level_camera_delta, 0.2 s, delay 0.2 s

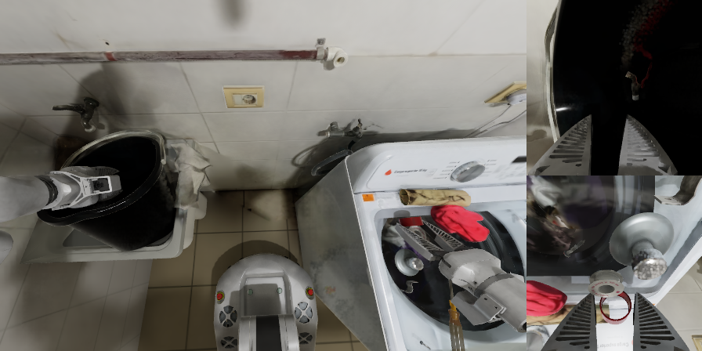R 433 529 48, -12 70 70, -99 -5 -12, 66. L -476 567 195, -18 90 41, 12 43 -90, 54. Camera 560, 1 93 36, 100 -1 0

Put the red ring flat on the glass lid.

R499498510502500500495 L500502499500500500502
